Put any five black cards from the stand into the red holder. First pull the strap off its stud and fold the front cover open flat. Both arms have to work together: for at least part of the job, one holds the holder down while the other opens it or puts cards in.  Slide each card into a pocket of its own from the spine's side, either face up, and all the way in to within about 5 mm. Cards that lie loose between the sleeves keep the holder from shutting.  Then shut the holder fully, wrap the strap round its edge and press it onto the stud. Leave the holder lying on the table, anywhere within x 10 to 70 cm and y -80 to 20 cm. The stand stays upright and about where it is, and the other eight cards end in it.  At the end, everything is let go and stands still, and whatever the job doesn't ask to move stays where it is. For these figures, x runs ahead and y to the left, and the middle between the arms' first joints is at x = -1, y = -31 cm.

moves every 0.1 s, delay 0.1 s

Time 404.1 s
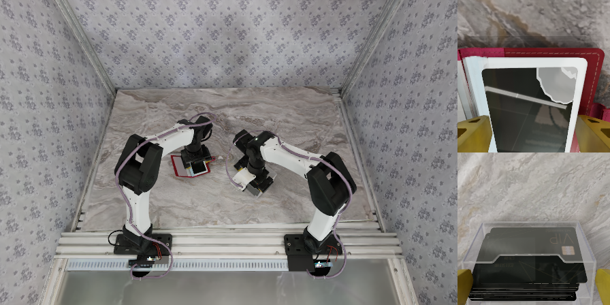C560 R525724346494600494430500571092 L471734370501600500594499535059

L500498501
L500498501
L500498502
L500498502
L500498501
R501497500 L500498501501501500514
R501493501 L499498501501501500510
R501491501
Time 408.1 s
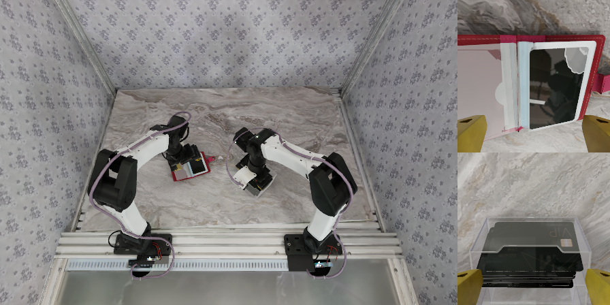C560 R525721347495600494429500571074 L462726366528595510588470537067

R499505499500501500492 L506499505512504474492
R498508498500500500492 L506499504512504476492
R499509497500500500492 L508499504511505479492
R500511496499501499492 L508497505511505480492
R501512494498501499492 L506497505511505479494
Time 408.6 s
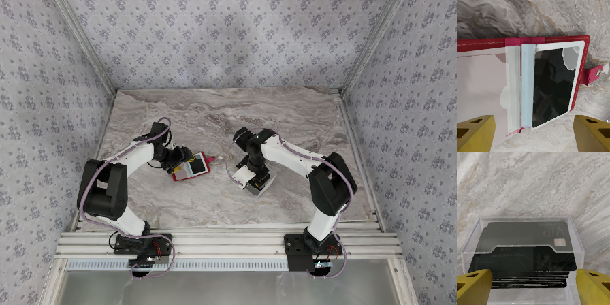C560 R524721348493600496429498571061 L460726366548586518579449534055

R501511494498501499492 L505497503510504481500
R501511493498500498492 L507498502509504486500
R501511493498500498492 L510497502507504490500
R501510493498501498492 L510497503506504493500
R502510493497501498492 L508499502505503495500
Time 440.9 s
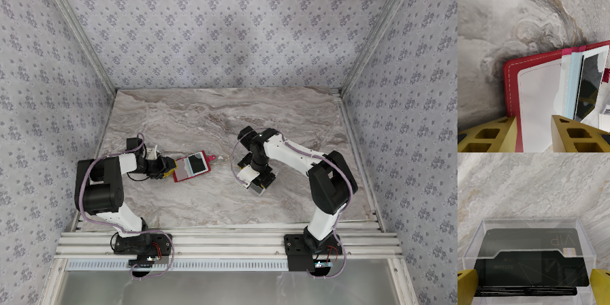C560 R528723349494600494427500569084 L448733364566570527566429523023

R504487498 L499511491496500503500
R504492496 L499511491495500503500
R503496496 L499511491495500503500
R502499498 L499511491495500503500
R500500499 L499511491495500503500
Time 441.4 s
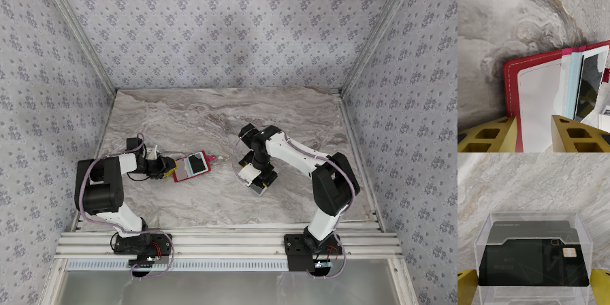C560 R529719349495600494427500568084 L448733364566570527566429523023

L499511491495500503500
L499511491496500503500
L499511491495500503500
R500496502 L499511491495500503500
R502491504 L498511491496500503500
R504486506 L499511491495500503500
R506483506 L499511491495500503500
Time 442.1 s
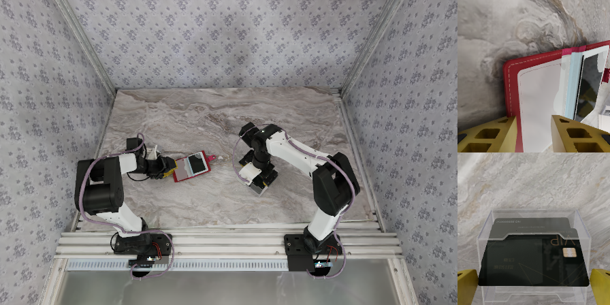C560 R529717349494600494427500568084 L448733364566570527566429523023

R508478507 L499511491495500503500
R509474507 L499511491495500503500
R495476509497502501500 L499511491495500503500
R480482509495505503500 L499511491495500503500
R472490507492506503500 L499511491495500503500
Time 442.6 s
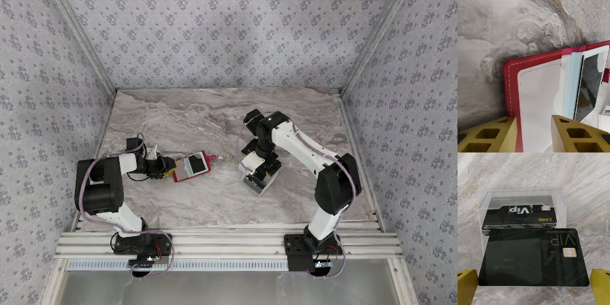C560 R530706355492600498428496569084 L448733364566570527566429523023

R464504505489509503500 L499511491495500503500
R458510502488511504500 L499511491495500503500
R453512502488512505500 L499511491495500503500
R464511500490510504500 L498511491495500503500
R463512501491510504500 L499511491496500503500
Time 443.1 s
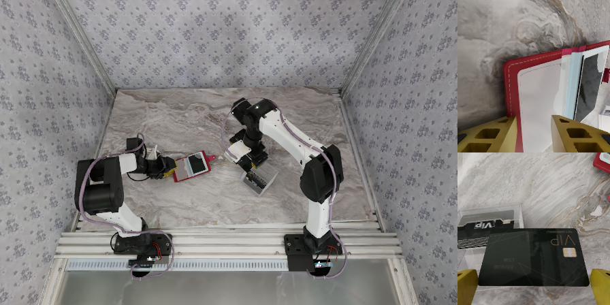C560 R515702362485599494435495576084 L448733364566570527566429523023

R461514502491510504500 L499511491495500503500
R452515505491511505500 L499511491495500503500
R462517502491509504500 L499511491495500503500
R462518501490509504500 L498511491495500503500
R460518502490510504500 L499511491495500503500
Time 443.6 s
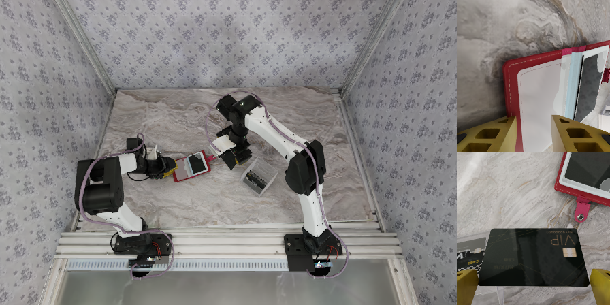C560 R504703365480598492442495581084 L448733364566570527566429523023

R451519505491511506500 L499511491495500503500
R461521500491508504500 L499511491496500503500
R462523499490509504500 L499511491496500503500
R459524502490510505500 L499511491496500503500
R452526505490511506500 L499511491495500502500
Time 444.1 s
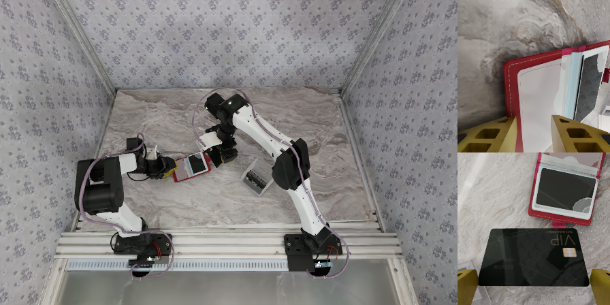C560 R491705369473596491450494587084 L448733364566570527566429523023

R462526500491509504500 L499511491496500502500
R468530497490509503500 L499511491496500502500
R473531496490508503500 L499511491495500503500
R471531500492508505500 L499511491495500503500
R471532501493507505500 L499511491495500503500
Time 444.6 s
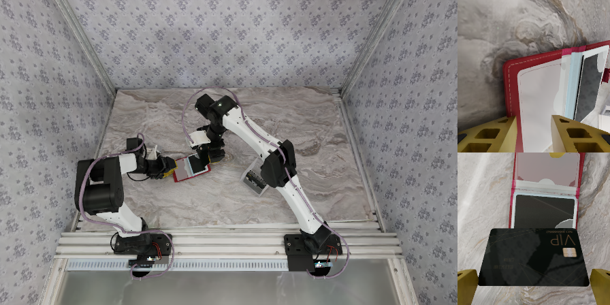C560 R481710371468594488460499592084 L448733364566570527566429523023

R472529501494506505500 L499511491495500503500
R473528501495505505500 L499511491495500503500
R475526500496504505500 L499510491496500502500
R476523499497502505500 L499510491495500502500
R477523498497501504500 L499511491495500503500
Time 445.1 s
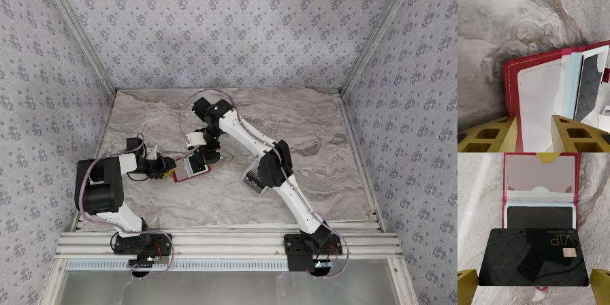C560 R477714372465593488465500594084 L448733364566570527566429523023

R479525496496501503500 L499511491495500503500
R479526496496501502500 L499511491495500503500
R479524496497501503500 L499511491495500502500
R480521497497500503500 L499510491496500502500
R483519498497500503500 L499511491495500503500
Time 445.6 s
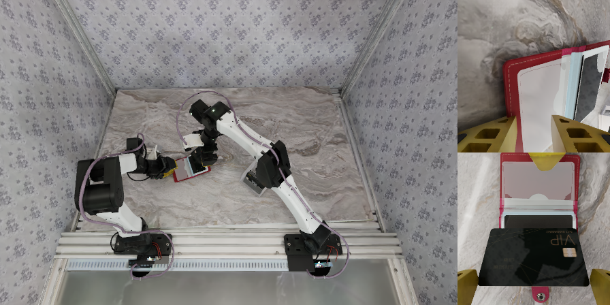C560 R474716371465593487466500594084 L448733364566570527566429523023

R485519498497500503500 L499511491495500503500
R486519498497501502500 L499511491496500503500
R486519498497501502500 L499511491495500503500
R487519498497501502500 L499511491495500503500
R488517498497500502500 L499510491496500502500
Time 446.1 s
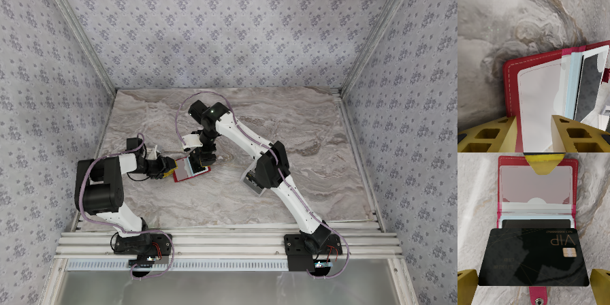C560 R473717371464592487466500594084 L448733364566570527566429523023

R492512498 L499510491495500502500
R496506499 L499511491495500503500
L499511491495500503500
L499511491495500503500
R502501499 L499511491495500502500
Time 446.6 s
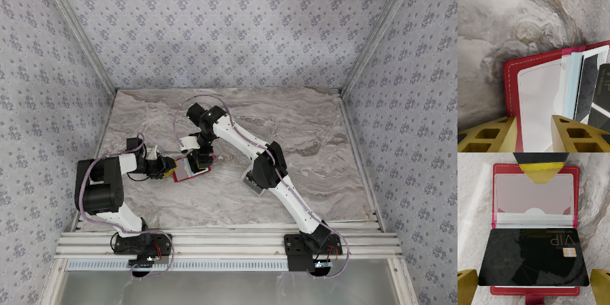C560 R470720371462591486466501594084 L448733364566570527566429523023

R502502499 L499510491495500502500
R502502499 L499511491495500503500
R502501499 L499511491495500503500
L499511491495500503500
L499511491495500503500
L499511491495500502500
R498503499 L499510491495500502500
R495507499500501501500 L499511491495500503500
R494509498 L499511491495500503500
R494511498500501502500 L499511491495500503500
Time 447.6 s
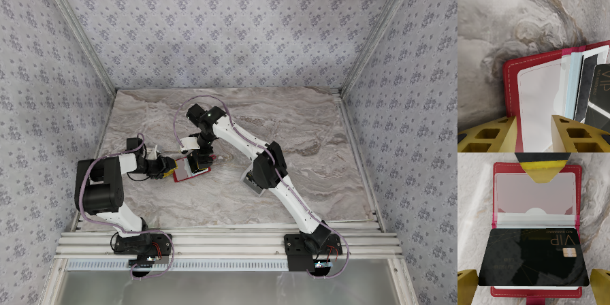C560 R470723370463592484466502594084 L448733364566570527566429523023

R492501501501500503500 L499511491495500502500
R493497502502500504500 L499510491495500502500
R494496503502501504500 L499511491495500503500
R495496502501501503500 L499511491495500503500
R496495502502501503500 L499511491495500503500
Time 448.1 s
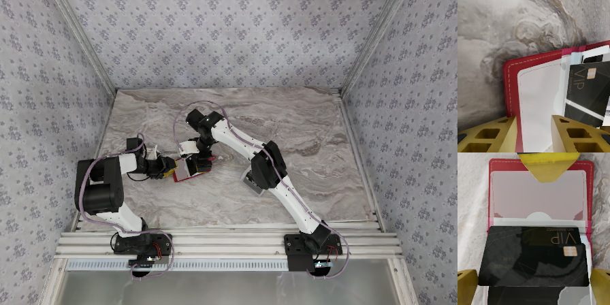C560 R468728369462591483466503594084 L448733364566570527566429523023

R497494502502501503500 L499510491495500503500
R497495501501500503500 L499510491495500502500
R497493501 L499510491495500502500
R497493501 L499511491495500502500
R497493501 L499511491495500503500
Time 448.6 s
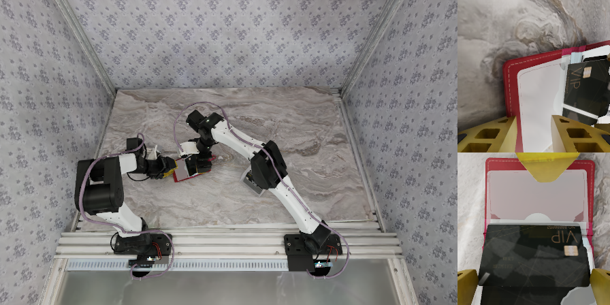C560 R468729369461590483466503594084 L448733364566570527566429523023

R497493501 L498511491495500503500
R497493501 L499511491495500503500
R497493501 L499511491495500503500
R497493501 L499511491495500503500
R497493501 L499510491495500502500
R498494501 L499510491495500502500
R498494501 L499511491495500503500
R498494501 L499511491495500503500
R498494501 L499511491495500503500
R498494501 L499510491495500502500
R498494501 L499510491495500502500
R499496502 L499511491495500503500
R501499503 L499511491495500503500
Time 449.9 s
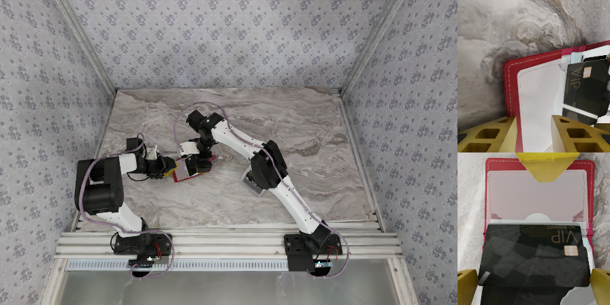C560 R468729369460590483466503594084 L448733364566570527566429523023

R501499503 L499511491495500503500
R501498505 L499511491495500503500
R501498506 L499510491495500502500
R501498506 L499510491495500502500
R501498505 L499510491495500502500
R500498505 L499511491495500503500
R500498505 L498511491495500503500
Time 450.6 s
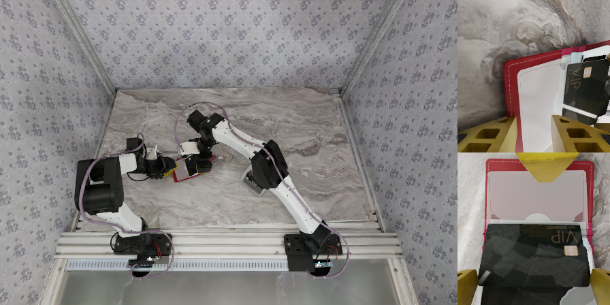C560 R468729369460590483466503594084 L448733364566570527566429523023

R500498504 L499511491495500503500
R500498504 L499511491495500503500
R501501503 L499511491495500503500
R503503502 L499511491495500502500
R504506501 L499510491495500502500
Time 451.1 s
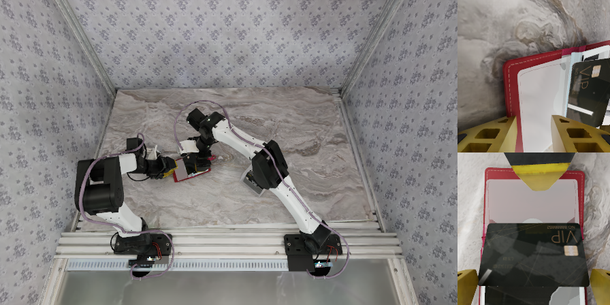C560 R467727370457589484466501594084 L448733364566570527566429523023

R505506501 L499510491495500502500
R504506501 L499511491495500503500
R504506501 L499511491495500503500
R503506500 L498511491495500503500
R503507499 L499511491495500503500
R503506499 L499511491495500503500
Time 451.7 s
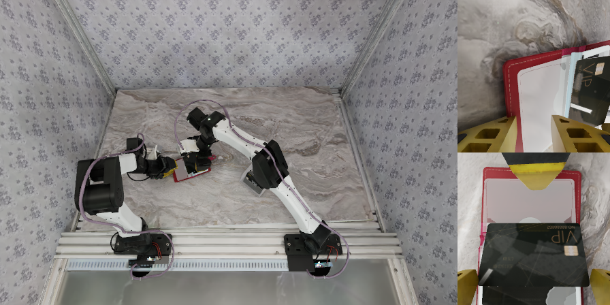C560 R467726371457589484466500594084 L448733364566570527566429523023

R497506498498500502500 L499511491495500503500
R491505497496500506500 L499510491495500502500
R486504495495500511500 L499510491495500502500
R482505493493500514500 L499511491495500502500
R478506492492500517500 L499511491495500503500
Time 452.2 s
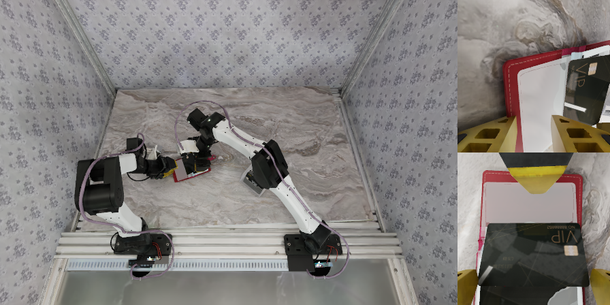C560 R466729370454587482465501594084 L448733364566570527566429523023

R474498493493501521500 L498511491495500503500
R479495493494501517500 L498511491495500503500
R482494493496501512500 L499511491495500503500
R483494493497501509500 L499511491495500503500
R486491492498500507500 L499511491495500503500
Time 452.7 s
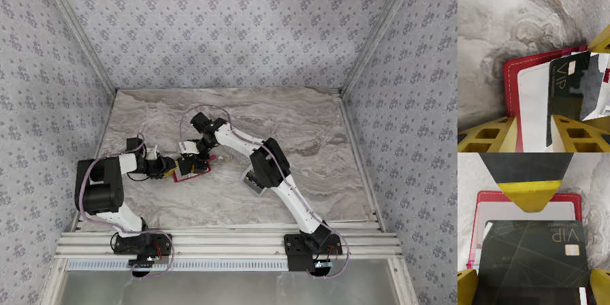C560 R461731370441577478466501594084 L448733364566570527566429523023

R488489491498500505500 L499510491495500502500
R489485491498500504500 L499510491495500502500
R489482490498500504500 L499510491495500502500
R489480491498499504500 L499511491495500503500
R489477491498499504500 L499511491495500503500
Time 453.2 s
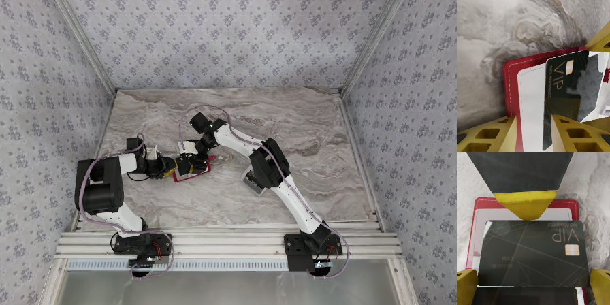C560 R460731370440577477467502594084 L448733364566570527566429523023

R489477492499499504500 L499511491495500503500
R490481491498499504500 L499511491495500503500
R490483491498500504500 L499511491495500503500
R490483491498500504500 L499510491495500502500
R490484491498499504500 L499510491495500502500
